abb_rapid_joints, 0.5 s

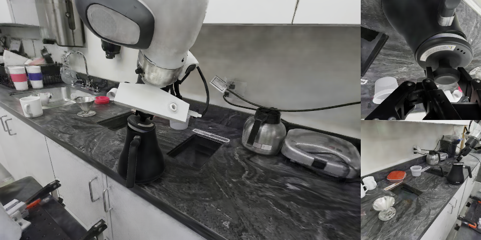R joints -11 -25 -29 -151 31 120 -90, 364 -135 201, 32 53 -78, -60 75 27, 38. Camera 16 -470 380, 79 49 -38, 55 -83 7
MoveAbsJ [-11.4,-25.3,-29.0,-151.2,31.3,119.9,-90.1], vmax, fine, tool0;
g_MoveTo 37.8;

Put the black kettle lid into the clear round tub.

MoveAbsJ [-11.6,-24.2,-28.7,-145.2,30.5,113.9,-85.8], vmax, fine, tool0;
g_MoveTo 0.0;
